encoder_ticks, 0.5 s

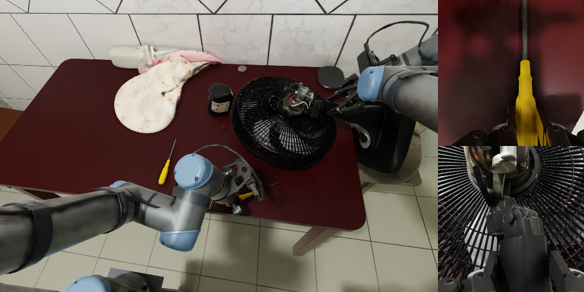R joints -87 -114 -97 -56 130 -84, 621 -230 154, 2 64 -76, 100 -3 0, 49. L joints -101 -93 -148 -16 76 44, 327 40 20, 19 -29 -94, -85 -53 -1, 20. Camera 66 3 742, 52 15 -84, 15 -99 -8
1062,751,948,1416,3530,1088,49,898,994,367,1871,2910,2550,20

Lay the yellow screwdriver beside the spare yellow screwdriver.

1062,751,948,1416,3530,1088,9,930,1074,347,1806,2907,2568,0
